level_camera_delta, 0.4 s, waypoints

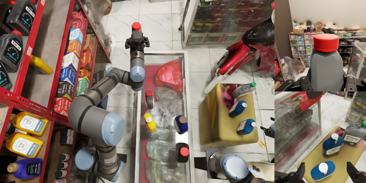R 684 1192 205, -39 77 51, 80 1 60, 88. L -87 892 688, -2 23 97, 100 1 2, 59. Camera 1246, -9 93 35, 100 10 0

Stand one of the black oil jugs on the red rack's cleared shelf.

R500500500500500499499 L500490498501501499460
